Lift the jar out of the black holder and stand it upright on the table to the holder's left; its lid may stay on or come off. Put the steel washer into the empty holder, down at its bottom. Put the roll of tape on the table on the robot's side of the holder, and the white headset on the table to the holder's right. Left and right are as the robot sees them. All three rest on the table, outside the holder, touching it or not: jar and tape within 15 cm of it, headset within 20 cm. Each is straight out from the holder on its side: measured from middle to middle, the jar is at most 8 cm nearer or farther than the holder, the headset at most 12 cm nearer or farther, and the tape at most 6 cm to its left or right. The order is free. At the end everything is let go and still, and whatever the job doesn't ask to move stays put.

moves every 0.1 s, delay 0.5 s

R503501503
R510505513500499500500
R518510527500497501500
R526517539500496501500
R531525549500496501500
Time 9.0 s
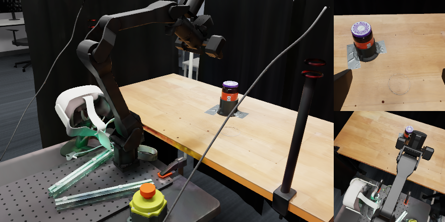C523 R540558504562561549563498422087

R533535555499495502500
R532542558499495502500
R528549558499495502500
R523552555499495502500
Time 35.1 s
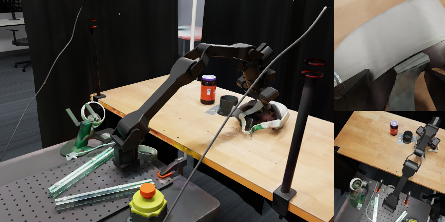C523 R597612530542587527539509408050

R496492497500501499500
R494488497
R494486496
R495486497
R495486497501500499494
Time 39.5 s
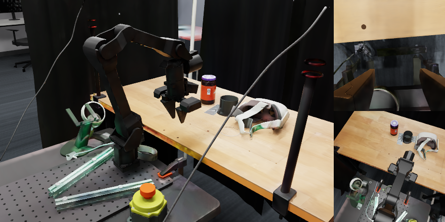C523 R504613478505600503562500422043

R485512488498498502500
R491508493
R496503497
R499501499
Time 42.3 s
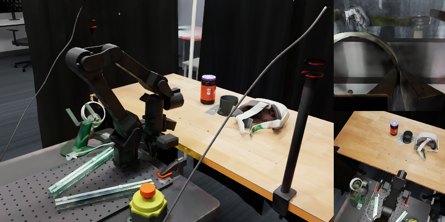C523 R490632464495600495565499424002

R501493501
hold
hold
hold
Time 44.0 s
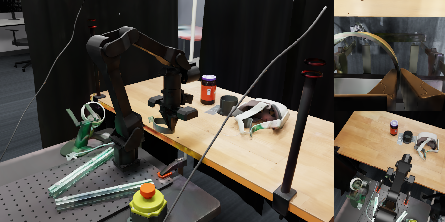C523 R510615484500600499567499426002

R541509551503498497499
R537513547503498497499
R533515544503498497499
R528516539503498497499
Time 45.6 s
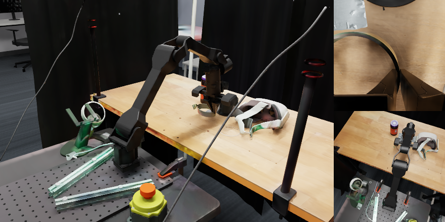C523 R551626536511599511574499433002

R500512499
R500509500
R500504500501500500535
R499501500501500500535
R499502499500500500527
R500500500500500500505
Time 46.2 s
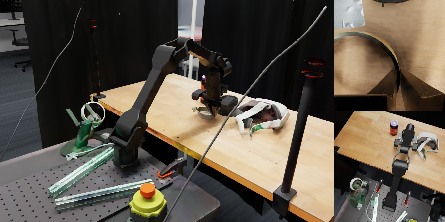C523 R551631536511599511574499433002

hold
hold
hold
hold
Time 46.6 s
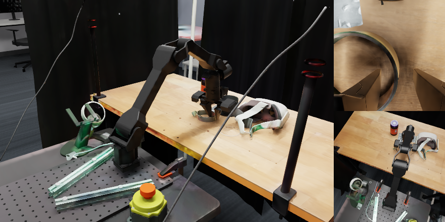C523 R551632536512599512574500433037

R499494499
R498488498
R498485498
R498485498
R498485497
R498485497
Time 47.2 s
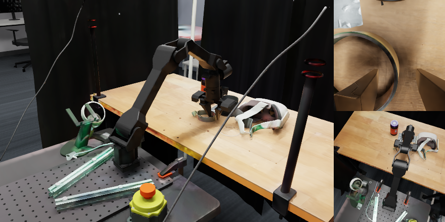C523 R551631536511599512574500433036

R499491499
R500497500
hold
hold
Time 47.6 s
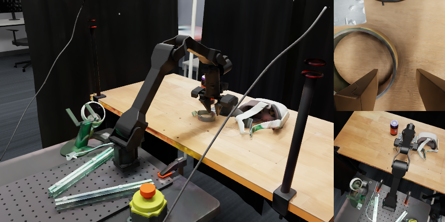C523 R550625535512599512574500433036

hold
hold
R496500501
R485499504500501501500
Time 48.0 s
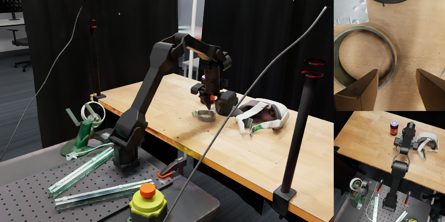C523 R550623535512599512574500433036

R470500508500503504500
R457500510501505505500
R444500510500506507500
R433500507500507508500
R425501503499508508500
R421503496498508508500
R420504488496509509500
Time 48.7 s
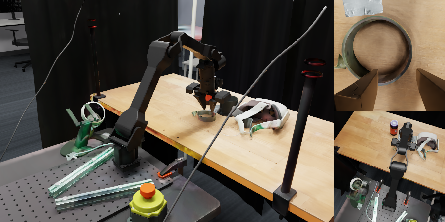C523 R537623538508599512571503430036

R420504480495510508500
R424505473495510507500
R429506466494509507500
R437507462493509506500
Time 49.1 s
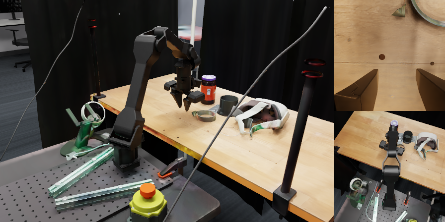C523 R507623538499600509562508422036

R446507460493509504500
R455508460493508503500
R464507463494507502500
R473506468494506502500
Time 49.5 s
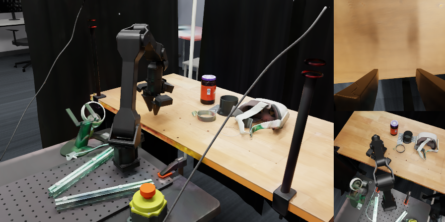C523 R480624528491600503552507415036

R482504477496504501500
R490503486498503500500
R496501494
hold
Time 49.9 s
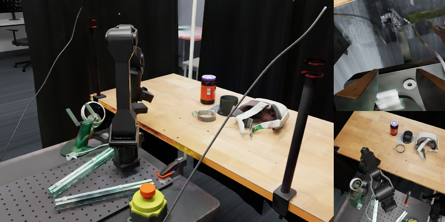C523 R462627512488599495542501409036

hold
hold
hold
R499506500
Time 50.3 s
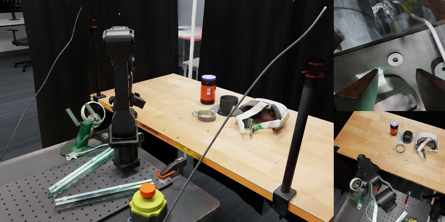C523 R457628505487599492538497408036

R498512499
R497515498
R497515498
R497515499
R497515499
R498513498
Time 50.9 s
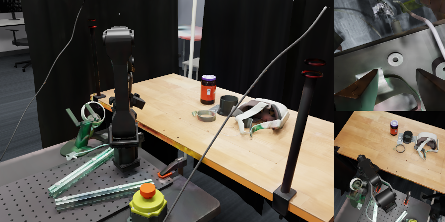C523 R457630505487599492538498408036

R499509499
R499507499
R500505500
R500504500
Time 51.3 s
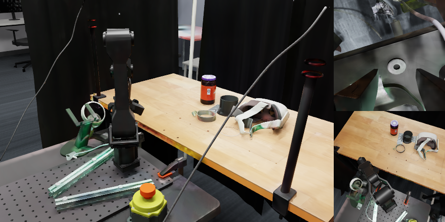C523 R455636505487599492538498408036

R500503499500500500465
R500502499500500501465
R500500501500500500480
R500500497498500500485
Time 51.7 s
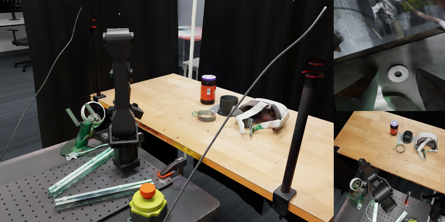C523 R455638505487599492538498408035

R501500497498500499485
R501501499499500500485
R501495500
R502489500
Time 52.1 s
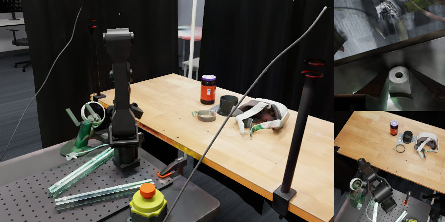C523 R454639506486599494538500407016

R502485500
R502485501
R502485501
R502485501
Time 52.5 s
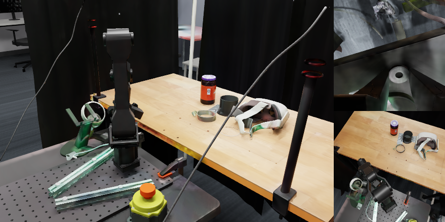C523 R455637505486599492538498407016

R502485501
R501491501
R501497500
hold
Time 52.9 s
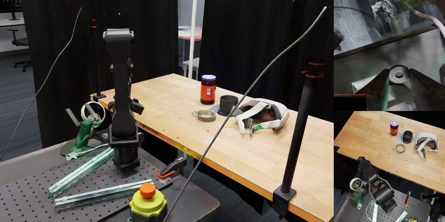C523 R456632505486599492538497407016

hold
hold
hold
R501500504501499500490
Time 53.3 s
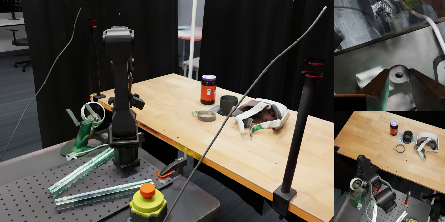C523 R456629506486599491538497407016

R506497514503498500490
R513494529506497499490
R522491543509495499490
R532488553511494497490
R544486560513493496490
R556485563514492494490
R569485563514491491490
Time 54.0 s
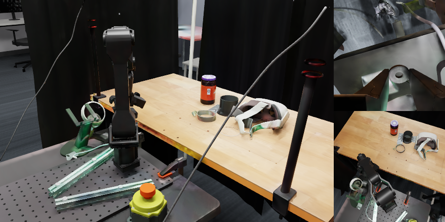C523 R460627514487599497541502409016

R579484559514491488490
R589484551513492486490
R597485542511492485490
R601485532509492483490
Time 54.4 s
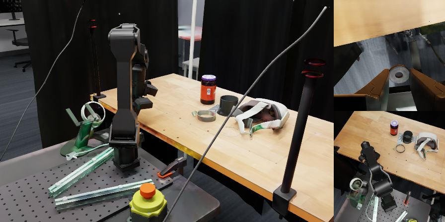C523 R478622538492599513550515415016

R601487520507493482490
R597488509505495483490
R589490500502496484490
R578490494501496485490
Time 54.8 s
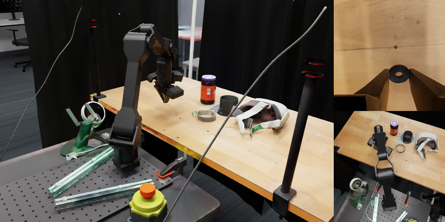C523 R515617557507595529563518425016

R563493491500497487490
R546496490500498491490
R527498494500499495490
R511498498
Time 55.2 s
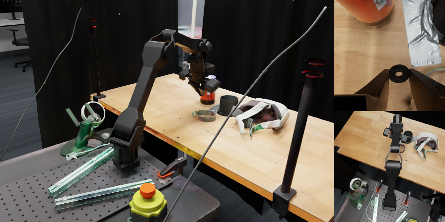C523 R549613561523590536571509430016

hold
hold
hold
hold
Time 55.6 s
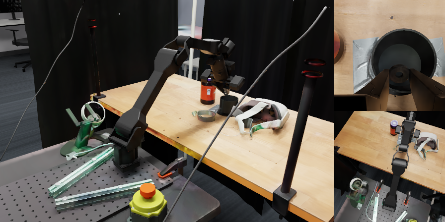C523 R569612558534587537574500433016

R502506502
R504511504
R505512506
R505513506
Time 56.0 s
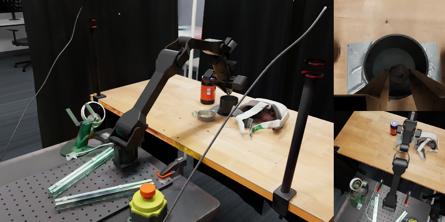C523 R569612558534586537574499433016

R505511506
R504512506
R504512506
R504512506
R505513506
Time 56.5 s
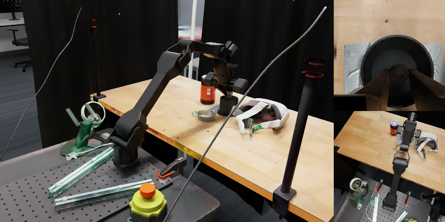C523 R570616560534587537574499433016

R505513506
R505512506
R505511506
R503506504500500500514
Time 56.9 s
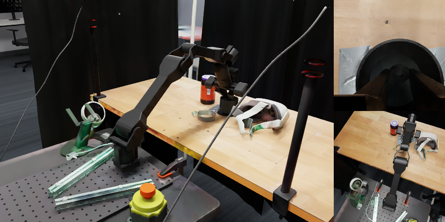C523 R572621562534587537575499433016

R501502502500500500510
R499501500500500500509
hold
R498503500
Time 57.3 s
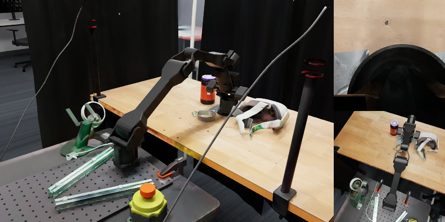C523 R574627564534586537574499433016

R498503500
hold
hold
R498495498500500499505
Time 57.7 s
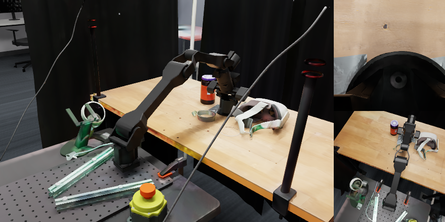C523 R575626564535586537574499433024

R497490497501499499505
R498485497502500498500
R498484498502500498500
R498483498502500498500
R499482498503500498500
R499484497502500498515
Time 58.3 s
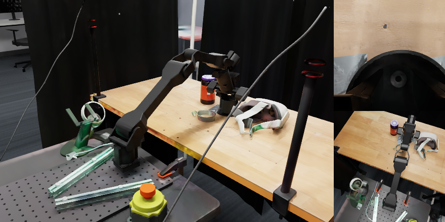C523 R574625563535586537574499433028

R498483496501500499515
R497484495500500499505
R497483495
R498482495
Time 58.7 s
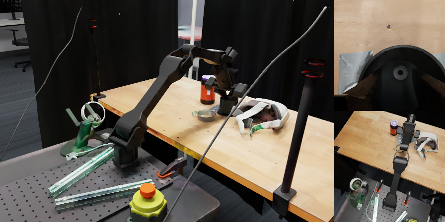C523 R572620563536585539575499433028

R498484495
R499489498
R501495500
R501497500
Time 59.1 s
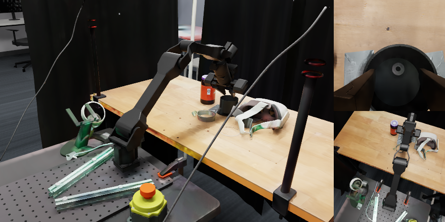C523 R571615561536584540575499433042

R501497500
R501497500
R502496500
R501497500
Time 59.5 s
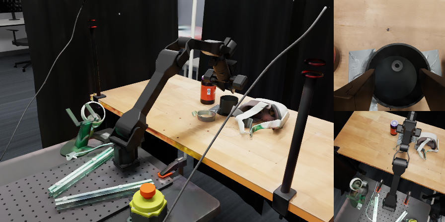C523 R570611560536584540575499434042

R501498500
hold
hold
hold
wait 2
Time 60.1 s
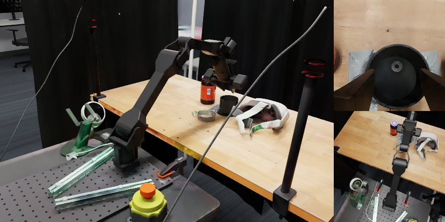C523 R570611560537584540575499433042

hold
hold
hold
hold
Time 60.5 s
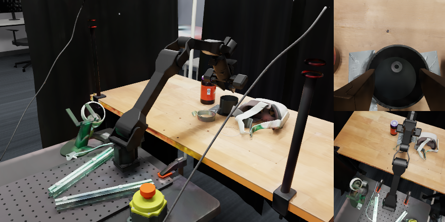C523 R570610560537584540575499433042

hold
hold
hold
hold
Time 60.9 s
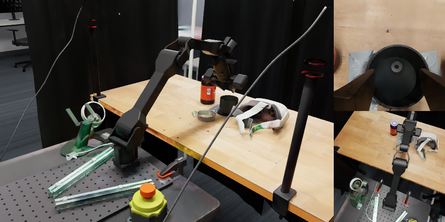C523 R570610560537584540575499433042

hold
hold
hold
hold
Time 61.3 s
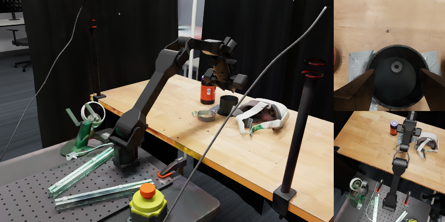C523 R570610560537584540575499433042

done
